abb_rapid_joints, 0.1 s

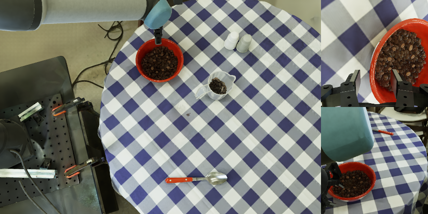R joints -171 -52 92 -116 -113 32, 589 135 72, -16 -43 -89, -30 -84 45, 42. Camera 400 -304 935, 10 23 -97, 91 -42 0
MoveAbsJ [-170.5,-51.7,92.1,-116.1,-113.2,31.9], vmax, fine, tool0;
g_MoveTo 41.8;

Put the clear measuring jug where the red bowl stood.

MoveAbsJ [-174.5,-58.7,92.0,-114.5,-110.3,23.1], vmax, fine, tool0;
g_MoveTo 54.9;
